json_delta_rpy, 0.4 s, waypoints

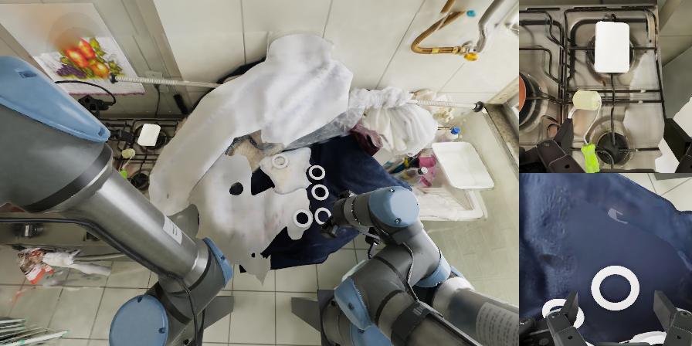R 288 -202 202, 23 15 -96, -85 51 -12, 77. L 564 544 210, 37 0 -93, -1 -100 0, 88. Camera 68 -1 901, 47 2 -88, 2 -100 -1

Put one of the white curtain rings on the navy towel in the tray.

{"right": {"position": {"x": 4.7, "y": 4.3, "z": -23.5}, "rotation": {"roll": 0.0, "pitch": 0.5, "yaw": 0.0}, "grip": 0.87}, "left": {"position": {"x": -0.1, "y": 0.2, "z": 0.2}, "rotation": {"roll": 0.0, "pitch": 0.0, "yaw": 0.1}}}
